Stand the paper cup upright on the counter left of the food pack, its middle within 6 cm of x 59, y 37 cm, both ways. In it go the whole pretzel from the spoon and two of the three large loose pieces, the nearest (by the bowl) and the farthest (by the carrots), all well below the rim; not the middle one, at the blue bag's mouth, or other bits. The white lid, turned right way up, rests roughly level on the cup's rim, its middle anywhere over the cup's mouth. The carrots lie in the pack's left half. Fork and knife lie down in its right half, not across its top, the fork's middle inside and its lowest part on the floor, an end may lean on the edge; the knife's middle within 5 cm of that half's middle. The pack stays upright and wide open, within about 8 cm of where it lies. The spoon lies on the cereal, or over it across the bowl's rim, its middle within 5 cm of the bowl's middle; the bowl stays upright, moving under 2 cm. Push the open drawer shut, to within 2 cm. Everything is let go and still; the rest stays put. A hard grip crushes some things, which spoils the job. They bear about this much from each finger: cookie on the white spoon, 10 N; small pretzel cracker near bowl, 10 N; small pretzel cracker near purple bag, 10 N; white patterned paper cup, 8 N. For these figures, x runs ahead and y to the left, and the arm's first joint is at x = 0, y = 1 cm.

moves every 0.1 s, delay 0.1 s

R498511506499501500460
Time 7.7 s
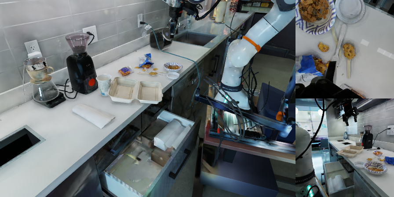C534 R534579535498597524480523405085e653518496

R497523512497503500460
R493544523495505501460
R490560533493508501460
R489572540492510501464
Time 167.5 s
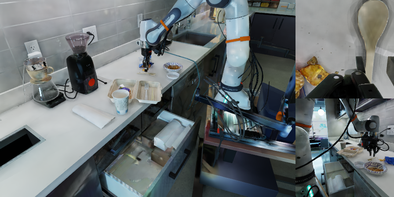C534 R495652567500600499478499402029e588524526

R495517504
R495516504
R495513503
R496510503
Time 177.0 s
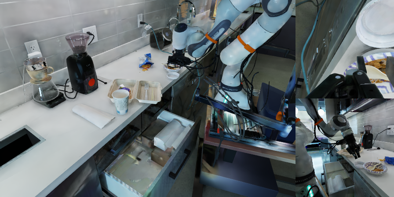C534 R550639556509587548402499520026e632518478

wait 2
R502505500508500499500
R505511499514500498500
R508517498520500496500
R512521499522501496500
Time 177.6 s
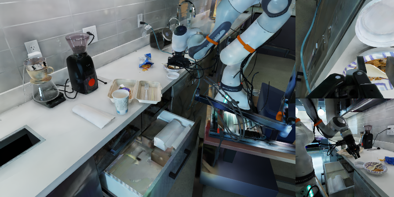C534 R550640556510583555402499520026e631519477

R513522502522501496500
R513522504521501496500
R511519505515501497500
R509516506509501497500
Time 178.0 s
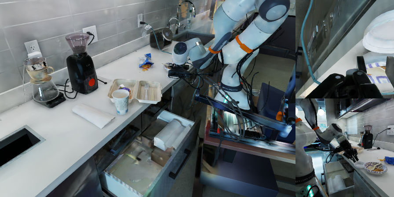C534 R552646554513569571402498519026e623522470

R506514506504501498500e479502500
R503513506e480500504
R502516504
R502519502
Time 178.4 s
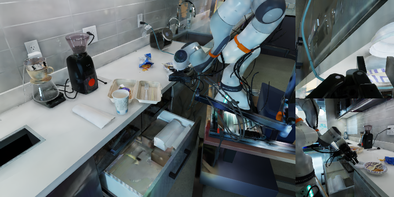C534 R554649555514564576402498520026e618523468

R501516501
R501512501
R500509501498500500474
R500508501498499500474
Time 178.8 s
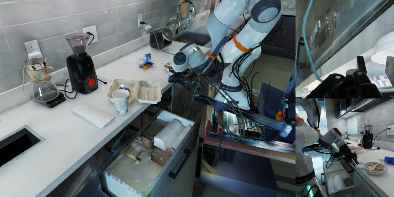C534 R554652555515563576402499521025e614523469

R501508500498499500477
R501507500498499500487
R502506501
R502505501
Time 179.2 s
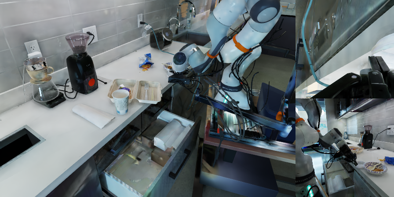C534 R553653555515564575402499520000e614523470

R503504501
R503502500
R503501500
hold
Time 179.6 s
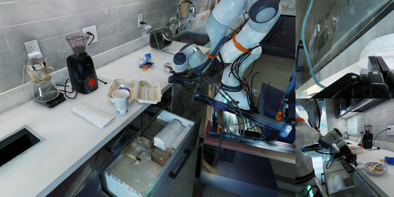C534 R554654556515565575402499520000e613523470

hold
hold
R498497496
R496496491
R495492488
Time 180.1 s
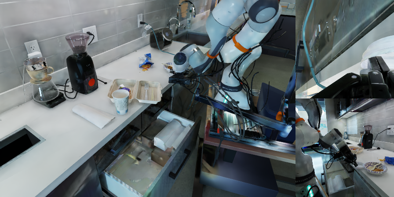C534 R554654555515565575402499520000e613523470

R495487486
R497479489
R500471492e532495503
R501466495e536496501
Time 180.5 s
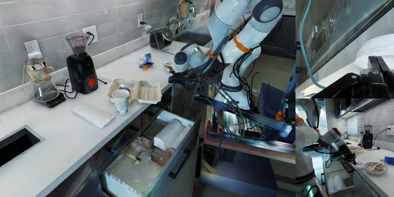C534 R552652552513565575402498519000e617522470

R502464496
R502472497
R503480498
R504487499
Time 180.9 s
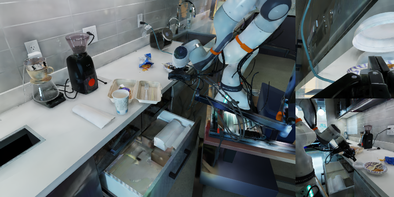C534 R552645551513566574402498519000e624521471

R505490500
R505492500501502498500
R505492500501502498500
R503493499
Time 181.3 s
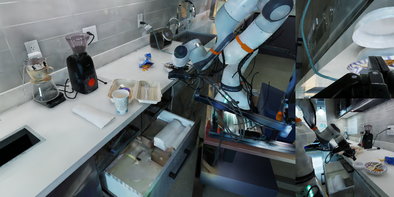C534 R552643551513565575402498519000e626522470

R501494499
R500496499
hold
hold
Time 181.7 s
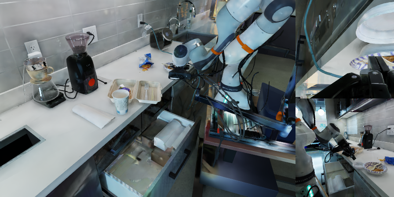C534 R553642551514564575402499520000e628522469

hold
hold
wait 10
R499493502497500500526
R498484504495500501526
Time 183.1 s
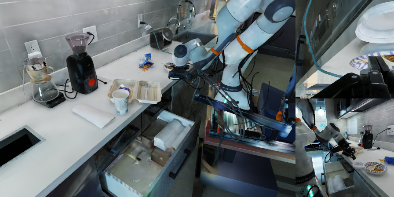C534 R553641551515565575402499520002e628522469

R496485507486500503523
R495489508479499505514
R495495508478499506505
R493500507478498507500
